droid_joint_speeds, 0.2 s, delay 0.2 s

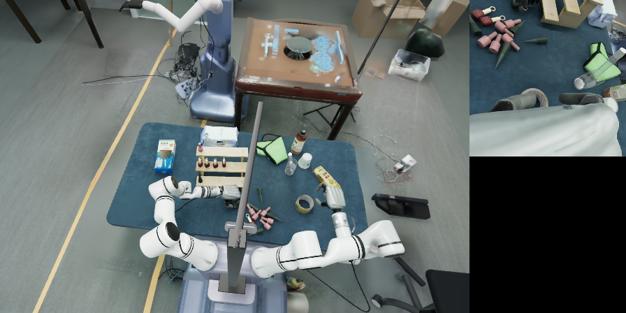R joints 15 -54 -6 -108 -80 84 8, 340 -373 227, 36 55 -75, 92 -7 39, 31, tips -3 99 123, -12 128 143, -19 82 91, -37 86 78, -52 84 64. L joints -64 -101 11 -53 108 49 -22, 328 26 14, -29 -20 -94, 60 -80 -2, 20, tips -30 95 114, -26 113 152, -7 83 92, 3 93 75, 22 92 73. Camera -185 -1 1327, 54 4 -84, 10 -99 2

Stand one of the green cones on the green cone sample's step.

[0.00, 0.00, 0.00, 0.00, 0.00, 0.00, 0.00, 0.70, 0.000, 0.000, 0.000, 0.000, 0.000, 0.000, 0.000, 0.000, 0.000, 0.000, 0.000, 0.000, 0.000, 0.000, 0.000, 0.51, 0.26, -0.44, -0.80, -0.57, -0.31, 1.79, 1.00, 0.000, 0.000, 0.000, 0.000, 0.000, 0.000, 0.000, 0.000, 0.000, 0.000, 0.000, 0.000, 0.000, 0.000, 0.000]
